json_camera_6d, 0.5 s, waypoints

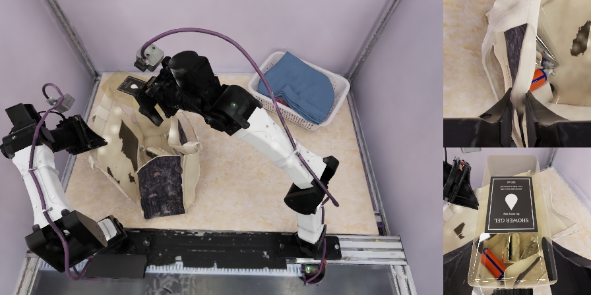R -172 -120 680, -82 -25 51, 48 -78 39, 73. L -360 -18 830, 41 -26 87, 86 -21 -46, 12. Camera 965, -1 -48 -88
{"right": {"position": [-0.172, -0.120, 0.680], "rotation": [-0.300, -0.566, -0.768, 0.483, -0.784, 0.389], "gripper": 0.073}, "left": {"position": [-0.360, -0.018, 0.830], "rotation": [-0.302, -0.943, -0.142, 0.862, -0.207, -0.463], "gripper": 0.012}}

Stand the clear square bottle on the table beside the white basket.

{"right": {"position": [-0.138, -0.125, 0.710], "rotation": [-0.321, -0.628, -0.709, 0.569, -0.726, 0.386], "gripper": 0.032}, "left": {"position": [-0.362, -0.021, 0.831], "rotation": [-0.296, -0.944, -0.149, 0.867, -0.199, -0.457], "gripper": 0.000}}
